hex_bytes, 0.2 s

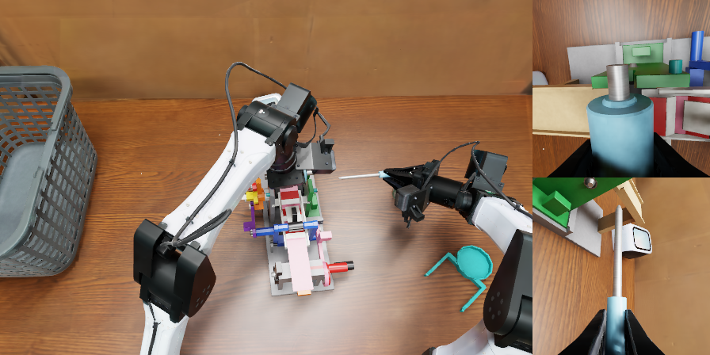R 266 722 398, -76 35 54, -4 -86 50, 13. L 40 683 382, 17 96 21, 10 19 -98, 38. Camera 866, -1 88 48, 100 1 0

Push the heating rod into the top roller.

800800800800800800FFF7FA81082F7FE7DF809B7C
